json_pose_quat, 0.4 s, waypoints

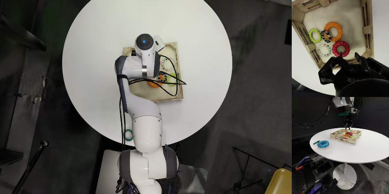R 711 156 76, -2 -1 -100, 0 100 -1, 54. Camera 437 101 1479, 6 1 -100, 20 -98 0
{"arm": {"position": [0.711, 0.156, 0.076], "rotation": [0.008, 0.002, -1.000, 0.003], "gripper": 0.054}}

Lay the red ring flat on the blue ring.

{"arm": {"position": [0.708, 0.159, 0.016], "rotation": [0.002, 0.005, -1.000, 0.001], "gripper": 0.055}}
